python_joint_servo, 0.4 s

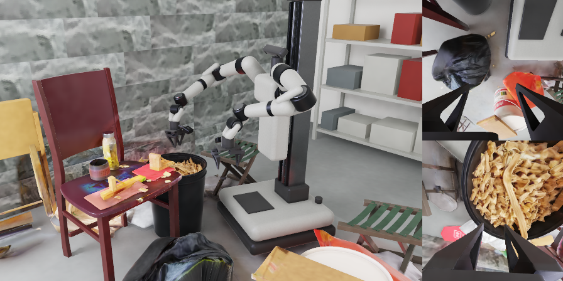R joints -48 66 -59 -96 -19 -17 -67, 413 -281 35, -6 8 -99, 81 58 0, 39. L joints -55 73 -74 -141 -6 58 -58, 307 182 87, 0 0 -100, -100 -1 0, 89. Camera 913 1639 779, -32 -88 -34, -94 34 0
right.servo_j([-0.836, 1.148, -1.023, -1.673, -0.330, -0.288, -1.169])
right.gripper.move(0.039)
left.servo_j([-0.958, 1.268, -1.297, -2.458, -0.100, 1.013, -1.008])
left.gripper.move(0.089)

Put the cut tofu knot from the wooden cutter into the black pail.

finish()
